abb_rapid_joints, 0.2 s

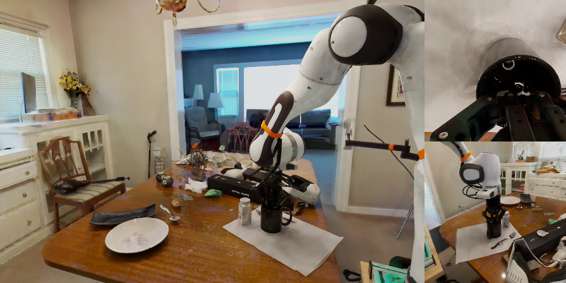R joints 0 14 -34 -137 11 150 69, 408 -297 77, -1 -2 -100, 93 -38 0, 15. Camera 210 561 519, 46 -87 -19, -88 -47 -1
MoveAbsJ [-0.2,14.4,-33.8,-136.8,11.1,149.7,69.2], vmax, fine, tool0;
g_MoveTo 14.6;

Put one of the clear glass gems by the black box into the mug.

MoveAbsJ [-1.3,14.9,-32.4,-137.6,13.2,150.5,66.1], vmax, fine, tool0;
g_MoveTo 0.1;
